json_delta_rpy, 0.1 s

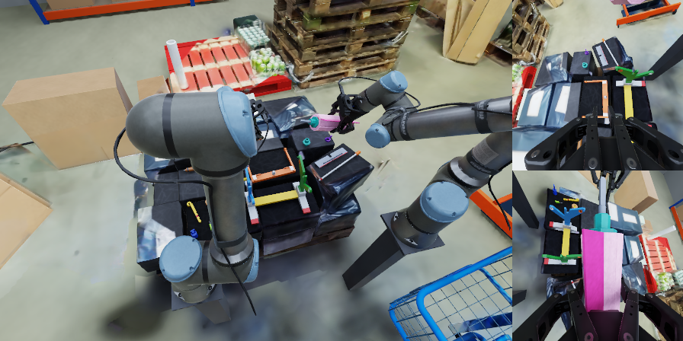R 462 -234 410, 39 39 -84, 91 -3 41, 69. L 511 64 362, 19 -46 -87, -98 -8 -17, 24. Camera -264 245 1146, 59 -12 -79, -22 -98 -1

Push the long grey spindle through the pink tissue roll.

{"left": {"position": {"x": 6.0, "y": -4.0, "z": -1.6}, "rotation": {"roll": 0.5, "pitch": -1.2, "yaw": -2.1}}}
